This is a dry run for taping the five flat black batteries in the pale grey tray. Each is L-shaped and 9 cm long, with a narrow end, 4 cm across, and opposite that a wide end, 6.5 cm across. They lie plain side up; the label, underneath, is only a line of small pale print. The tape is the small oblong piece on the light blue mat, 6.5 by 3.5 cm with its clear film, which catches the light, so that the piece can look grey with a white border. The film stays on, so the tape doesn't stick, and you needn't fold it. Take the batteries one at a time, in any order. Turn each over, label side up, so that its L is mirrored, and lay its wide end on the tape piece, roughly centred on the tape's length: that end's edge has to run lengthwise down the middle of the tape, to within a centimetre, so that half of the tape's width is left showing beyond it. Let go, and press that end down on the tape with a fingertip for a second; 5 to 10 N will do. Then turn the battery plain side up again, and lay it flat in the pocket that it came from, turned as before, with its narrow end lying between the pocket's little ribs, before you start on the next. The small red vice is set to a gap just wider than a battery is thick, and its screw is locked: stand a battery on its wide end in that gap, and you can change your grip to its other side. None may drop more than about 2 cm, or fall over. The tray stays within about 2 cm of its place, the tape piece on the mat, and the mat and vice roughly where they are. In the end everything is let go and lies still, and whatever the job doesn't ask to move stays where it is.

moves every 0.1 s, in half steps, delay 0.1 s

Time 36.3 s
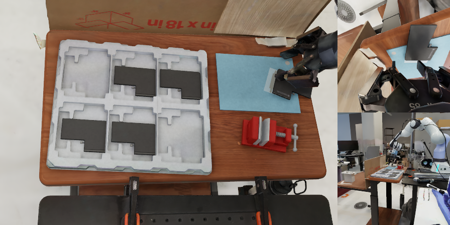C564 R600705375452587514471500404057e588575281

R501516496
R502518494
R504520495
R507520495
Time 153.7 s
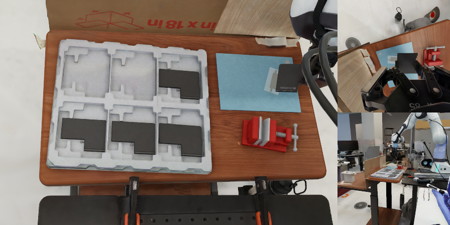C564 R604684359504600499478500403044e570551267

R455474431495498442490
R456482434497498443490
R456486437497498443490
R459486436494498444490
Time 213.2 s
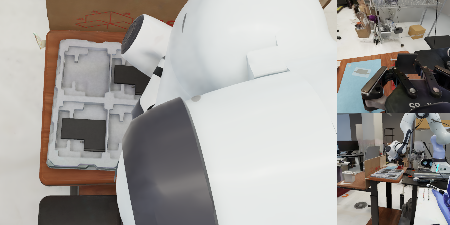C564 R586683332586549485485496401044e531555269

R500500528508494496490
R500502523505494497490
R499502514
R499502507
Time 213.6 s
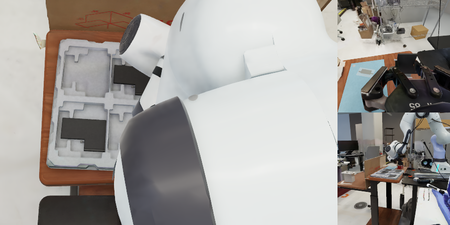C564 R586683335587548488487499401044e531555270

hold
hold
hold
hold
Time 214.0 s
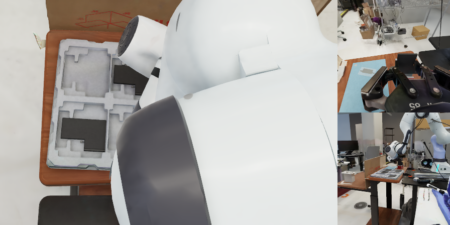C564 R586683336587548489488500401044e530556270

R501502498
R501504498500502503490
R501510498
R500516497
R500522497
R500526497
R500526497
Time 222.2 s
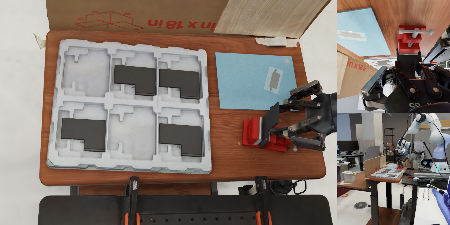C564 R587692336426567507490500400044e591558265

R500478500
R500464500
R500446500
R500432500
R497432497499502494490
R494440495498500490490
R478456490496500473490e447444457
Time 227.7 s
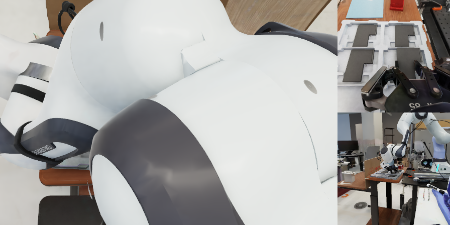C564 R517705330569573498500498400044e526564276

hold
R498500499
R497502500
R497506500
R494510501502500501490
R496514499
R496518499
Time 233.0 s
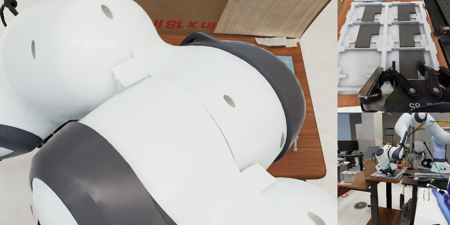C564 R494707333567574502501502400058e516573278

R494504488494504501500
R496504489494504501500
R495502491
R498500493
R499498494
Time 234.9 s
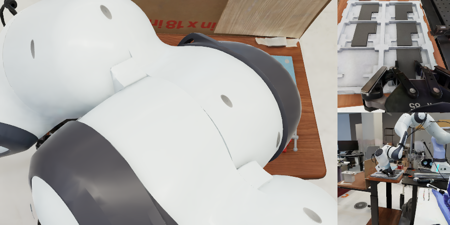C564 R493707331567574499499499400044e516574278

R500498500502500501460
R500496500502500501460
R500492500
R500480500
R500468500
R504450498502500507490
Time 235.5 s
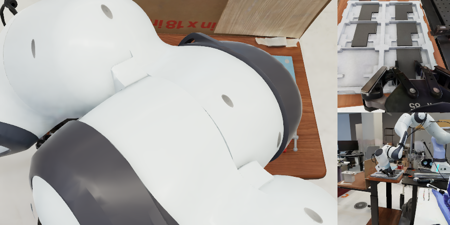C564 R493707331567574499499499400043e516573278

R510434498502500514490
R531420497503502528490
R549412496503502541490
R583410492504502549490
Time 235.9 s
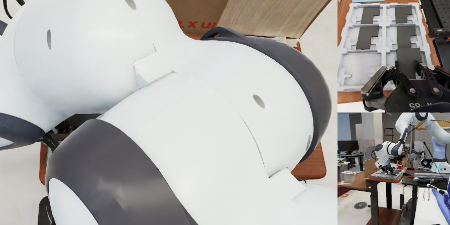C564 R493700333561579498497500400043e521566275

R608406487504500552490
R617420481505500548490
R614432476505498542490
R604446473506498538490
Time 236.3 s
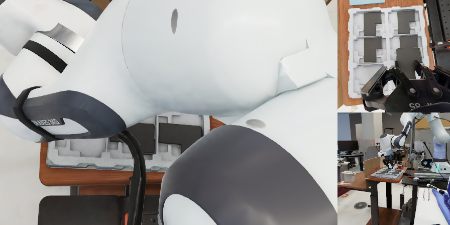C564 R506689335540592498495500400043e537551266

R571462472504498527490
R567470477504498527490
R568476483505498529490
R578476489505498535490
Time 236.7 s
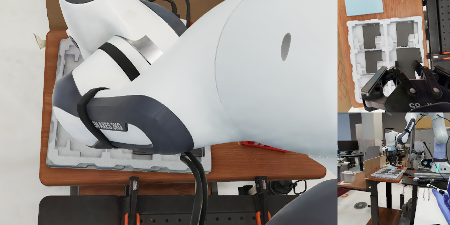C564 R519684333526597498494500400043e546542256

R566480494506498525490
R575482496507498526490
R575484496509498527490
R582488497508498532490
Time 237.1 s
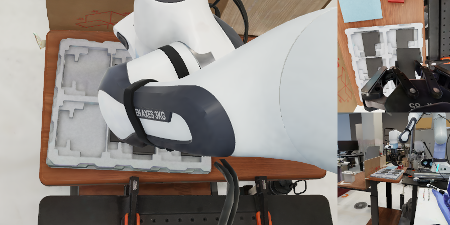C564 R530682333511599498493499400043e551539250

R568488498507498523490
R574490500508498522490
R573490502508498525490
R583492502509498530490
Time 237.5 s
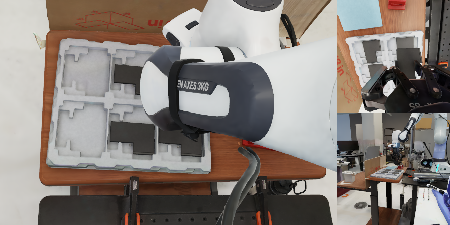C564 R542681333495600499492498400043e555538247

R569492504508498522490
R576494504508500522490
R574494503507498523490
R580494503505498529490
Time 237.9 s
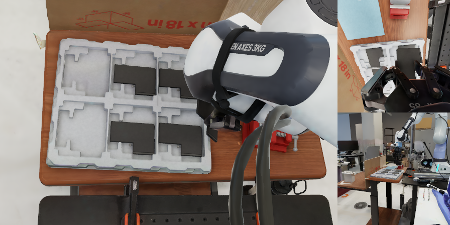C564 R554681334482598502491501400043e558538246

R563494502502498522490
R568494508503498525490
R568496514503498528490
R579498517502498532490
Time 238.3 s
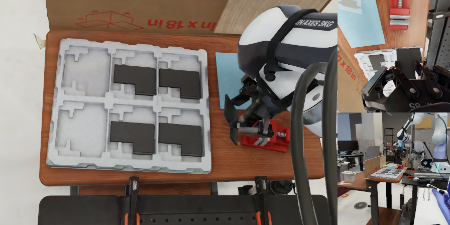C564 R564680332471596504490501401043e561538246

R564502516502498527490
R570504518501500531490
R566504520501500534490
R561504520501498534490
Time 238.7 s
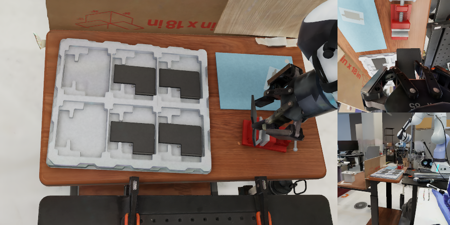C564 R574680332458591505489500401043e567540249

R563504520503500538490
R556506519503500541490
R545506518504500537490
R533508519504500539490
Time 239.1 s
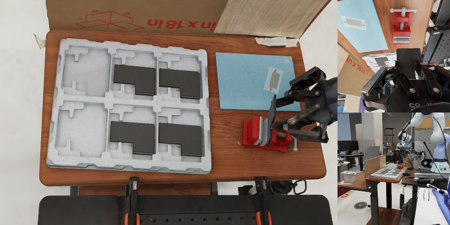C564 R584679333441581506488499401043e577544253

R522506518505500542490
R513506516502498535490
R512506514503498525490
R507512513502498514490
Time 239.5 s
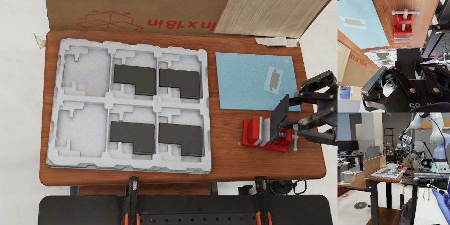C564 R586679333430571508487498401043e583548257

R501512511501498508490
R498516509501498506490
R499518507
R499520507
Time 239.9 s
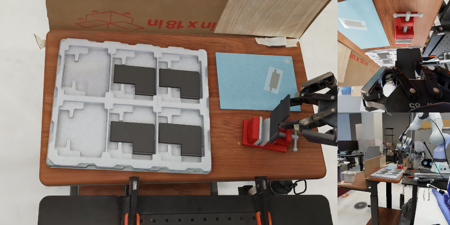C564 R587681334427568508487498401043e586551259

R499520507
R501522508
R502522507
R504518508
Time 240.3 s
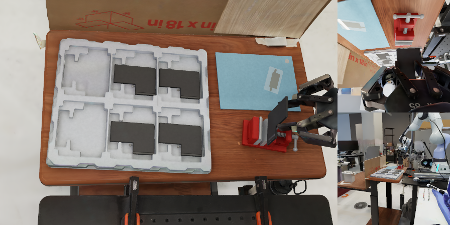C564 R586683334426567508488498401043e587552260

R504514508
R504510508
R504508508
R504508508
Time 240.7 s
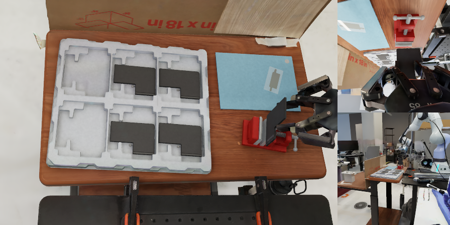C564 R586684334426567508488498401043e588553260

R502508507
R502508504
R502506501
hold
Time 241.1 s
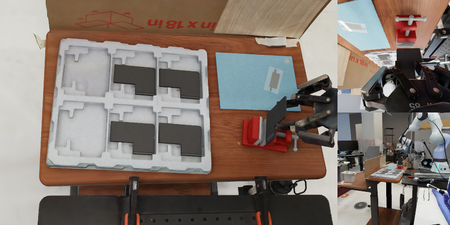C564 R587685335426567508488498401043e588554261

hold
hold
hold
hold
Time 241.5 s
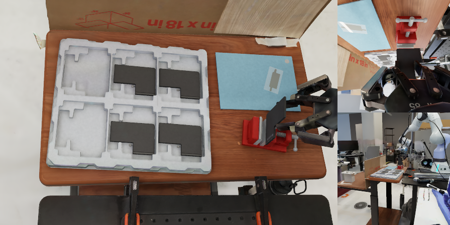C564 R587685335426567508488498401043e588554262

R500500500
R500502500
R500510500
R500516500
R500524500
R502530501
R502532501
R503526503
R502524504
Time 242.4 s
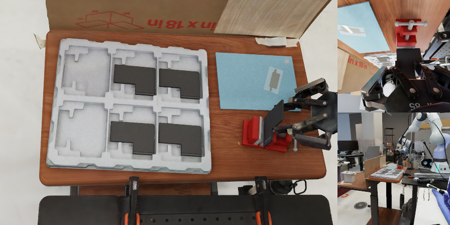C564 R587688335426567507488498401043e589555263

R503522505
R503520505e516508500
R502518504e515508497
R501516506
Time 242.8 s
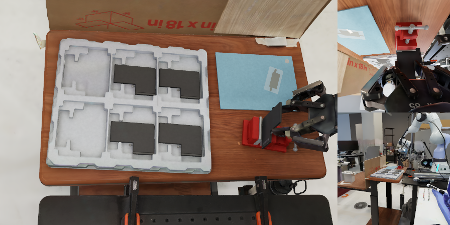C564 R587690335426567507488498401043e590557264

R500512503
R502508501
R502506501
R503504503
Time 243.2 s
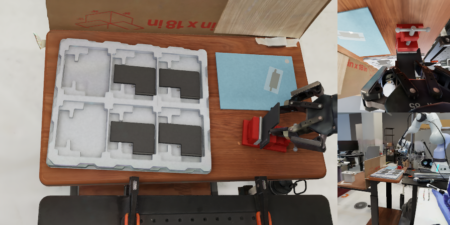C564 R586692335426567508488498401043e591557264

R503504503
R503504500
R503504497
R502504494
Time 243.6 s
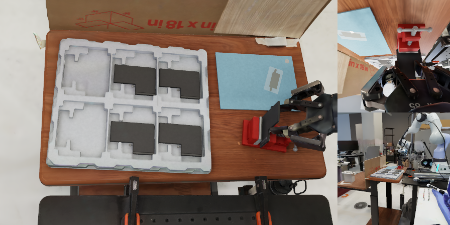C564 R587692336426567509487499401043e592557264

R501502496
hold
hold
hold
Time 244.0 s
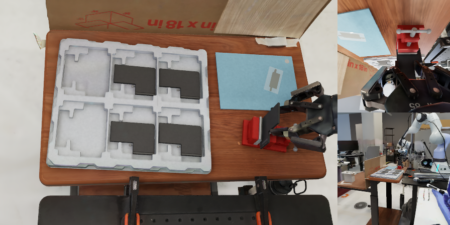C564 R587692335426567508488499401043e592558264

hold
hold
R500498500498502499535
R500498500498502499535
R500498500500502497535
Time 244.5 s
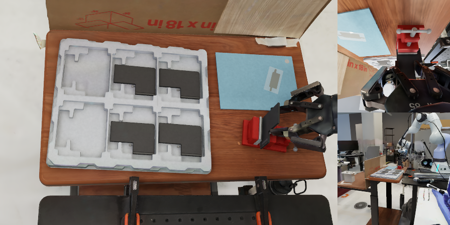C564 R587692335426567508488499401047e592558264

R500498500498502496527
R498498499498502483519
R497496497495500471510
R494492495494500457500
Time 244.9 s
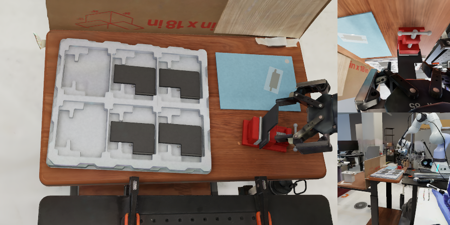C564 R588693336429570509487499401078e591557263

R489486488494498449500
R485484483493498445500
R488482477493498445500
R491486473493500445500
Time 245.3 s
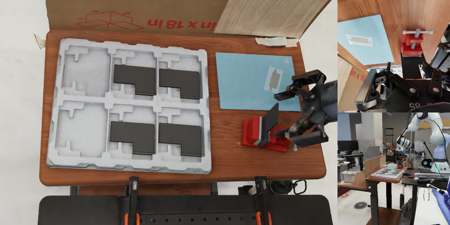C564 R588693339447585506488499401079e583552262

R495490471493500445500
R498494470493502445500
R500494472493502445500
R498494473494502447500
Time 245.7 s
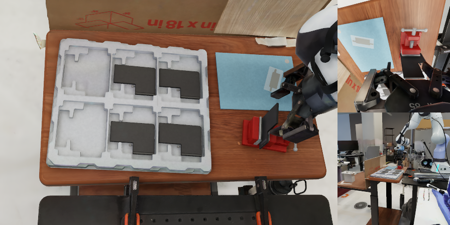C564 R587692338473596502488499401079e573546260

R499494476494502447500
R499494476494502447500
R500496477494502447500
R502496478496502448500
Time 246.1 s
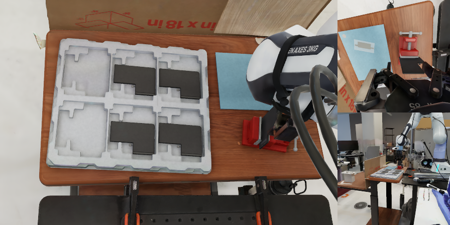C564 R586692338502600498489499401079e565544259

R502496481496504448500
R504496483496504448500
R507496482496504448500
R509498482491504447500
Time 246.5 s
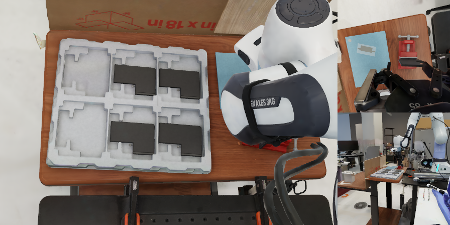C564 R585691337528596498489501401079e557544260

R514500486490504446500
R518502491489504443500
R520502498491504441500
R522504502492504440500
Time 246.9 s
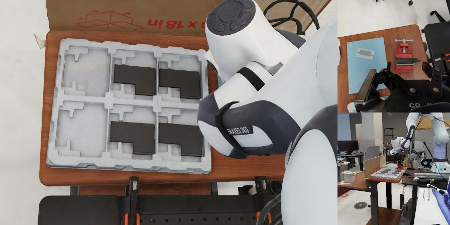C564 R584690335554584494489500401079e549546262

R523504503492504440500
R525504504492504440500
R525504504492504440500
R523504506493502445500
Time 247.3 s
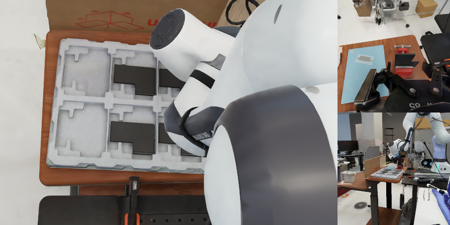C564 R584691334574566492489500401079e541551268

R523502506493502454500
R523500506495502468500
R523496506496502479500
R525490504498502486500
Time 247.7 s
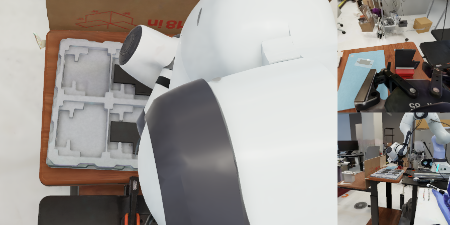C564 R583692335583554491489500401079e534557273

R524486502499504489500
R522486498498504490500
R519488495498502490500
R514494496498502493500
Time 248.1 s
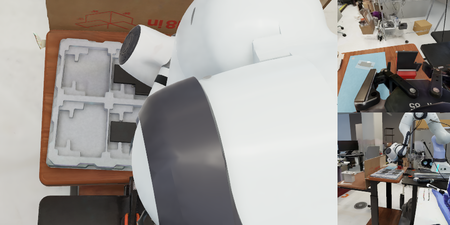C564 R586691336585551490488500401079e533558274

R508498496
hold
hold
hold
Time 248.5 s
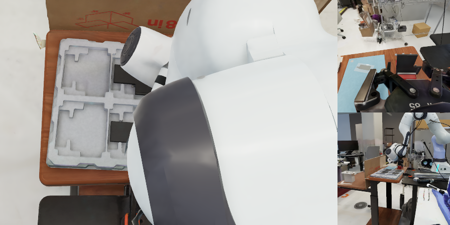C564 R587691335586549489488500401079e533559274

hold
hold
hold
R498500499500500500460
R498500499500500500460
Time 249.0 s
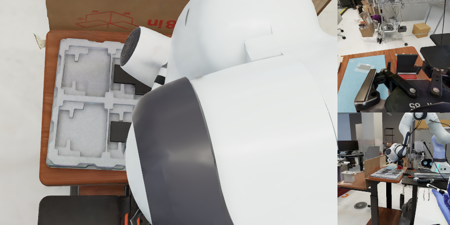C564 R587691335586549489488500401077e533559275

R498500499500500500460
R498500499500500500460
R498500499500500500460
R498500499500500500460
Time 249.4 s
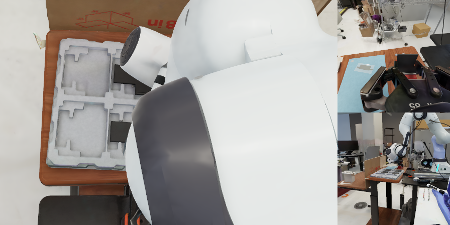C564 R587691335586549489488500401046e533559275

R500500500500500500460
R500500500500500500460
R500494500500500500460
R500490500
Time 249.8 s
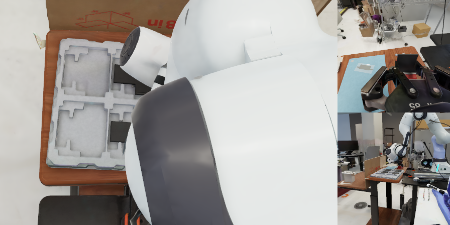C564 R587691335586549489488500401044e533559275

R500474500
R500460500
R498444499
R498432499
R501438498500500510490
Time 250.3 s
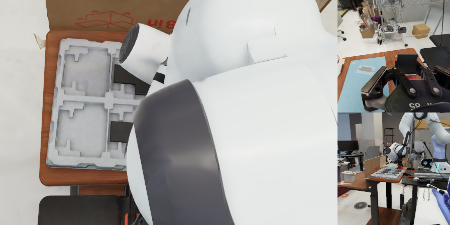C564 R586688336587548489487501401044e533558273

R504446495500500516490
R511464496501500531490
R514480498504502547490
R522492508506504559490
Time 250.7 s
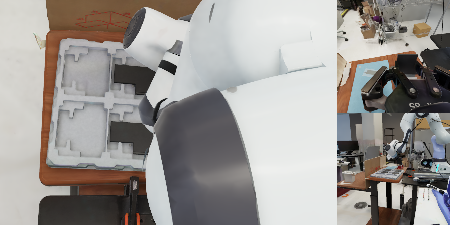C564 R587681338585552490487503401044e536553269

R527496514509504566490
R533494526510504567490
R533494532513502567490
R533496539513502567490
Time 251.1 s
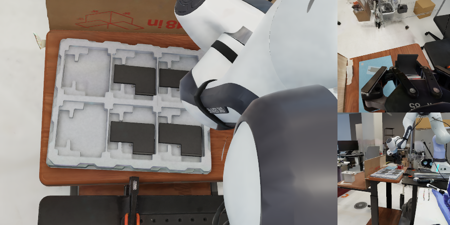C564 R592681342567574490482503402044e546548265

R532496543514500565490
R531496548514500562490
R529496557515500561490
R531500563518500561490
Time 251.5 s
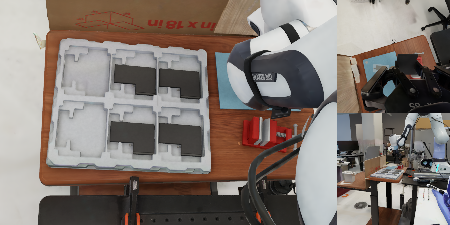C564 R598682347541591492477502403044e556546263

R533508570519498559490
R539522573521498557490
R544538576519498556490
R544556579519500556490
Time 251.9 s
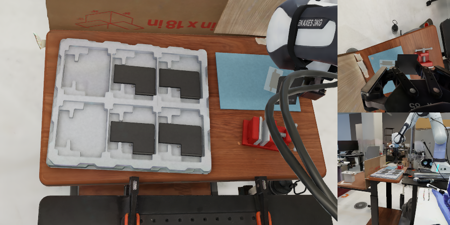C564 R603683353512599498474501403044e565548265

R544568579519500556490
R538574571518500558490
R533570565519500556490
R523550554516500541490
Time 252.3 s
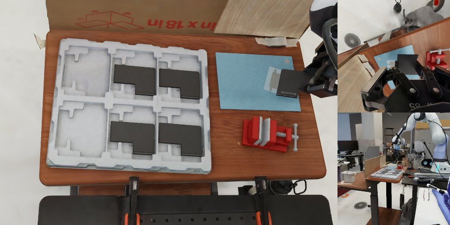C564 R608693360484599505471500404044e577556271

R517540549517500542490
R508532545518502545490
R504518539516500538490
R511516532515500532490
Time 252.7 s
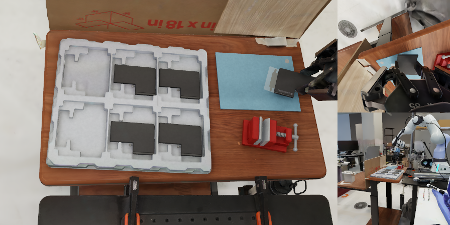C564 R610700363464593509470498405044e588566275

R510516529515500530490
R504508527512500523490
R504510524513500516490
R505508522511500509490
